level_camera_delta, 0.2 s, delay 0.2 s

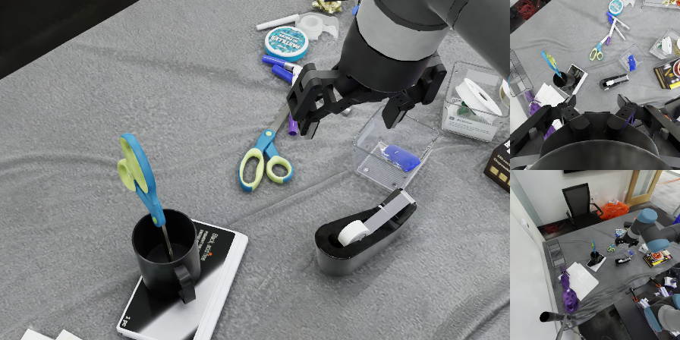R 97 537 468, -15 98 15, 96 11 26, 85. Camera 862, 0 80 61, 100 0 0

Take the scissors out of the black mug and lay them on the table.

R341554518520466521500
